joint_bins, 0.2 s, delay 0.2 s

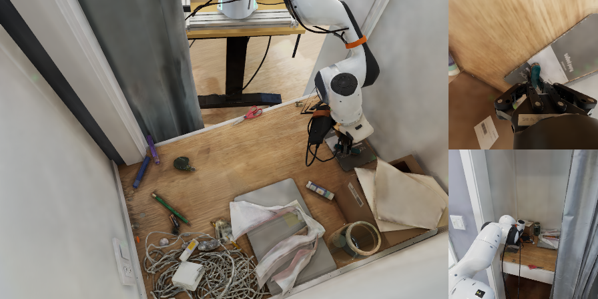R joints 15 62 9 -70 14 145 -60, 734 340 22, 13 35 -93, -93 36 0, 23. Camera 1199 -128 993, -45 2 -89, 6 100 0

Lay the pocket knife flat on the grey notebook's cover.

129 128 127 128 129 128 128 0
